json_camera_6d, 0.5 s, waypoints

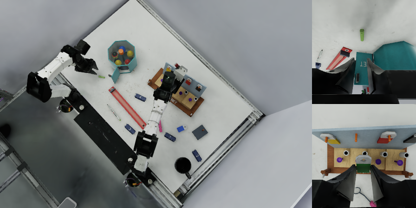R 108 -117 1380, 44 -40 81, 80 59 -14, 29. L -370 -199 1464, 13 25 96, 22 -95 22, 27. Camera 1487, 0 -22 -98
{"right": {"position": [0.108, -0.117, 1.380], "rotation": [0.416, -0.704, -0.575, 0.797, 0.587, -0.142], "gripper": 0.029}, "left": {"position": [-0.370, -0.199, 1.464], "rotation": [-0.966, -0.183, 0.182, 0.221, -0.950, 0.219], "gripper": 0.027}}

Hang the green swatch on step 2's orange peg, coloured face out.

{"right": {"position": [0.113, -0.151, 1.389], "rotation": [0.394, -0.650, -0.650, 0.786, 0.605, -0.128], "gripper": 0.000}, "left": {"position": [-0.370, -0.199, 1.464], "rotation": [-0.964, -0.188, 0.186, 0.227, -0.949, 0.218], "gripper": 0.027}}
